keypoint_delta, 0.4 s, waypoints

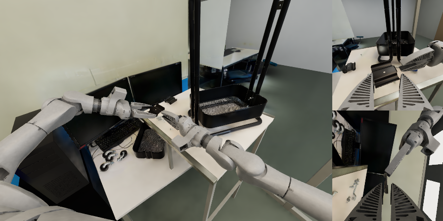R -46 403 534, -66 -1 75, -13 -99 -12, 21. L -117 398 567, 82 45 34, 35 7 -93, 72. Base. Head 13 36. Camera 547, -5 58 82, 100 9 0

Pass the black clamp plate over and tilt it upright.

R476500525499495499500504499 L500500500498500505502500495 B500500500
